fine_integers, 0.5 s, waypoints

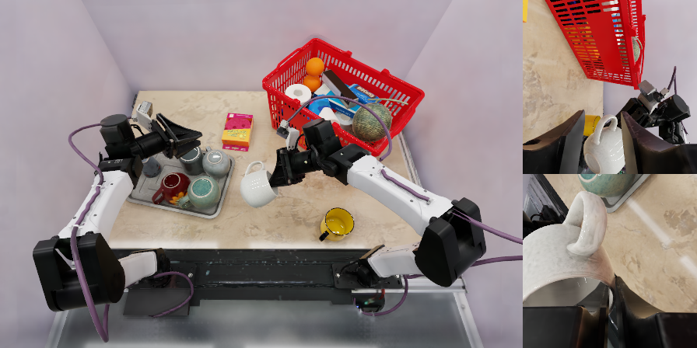R 228 -20 192, 12 80 -59, 52 -56 -65, 7. L 332 193 261, 65 -73 -24, 2 -30 95, 37. Camera -108 11 855, 48 0 -88, 0 -100 0
22803,-1997,19191,-21688,-5417,-4363,731,33175,19321,26125,17935,4948,6440,3659

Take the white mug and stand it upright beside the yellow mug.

20144,-7524,16864,-25089,-8521,-4846,2,38423,24539,19475,22781,7151,5830,3622
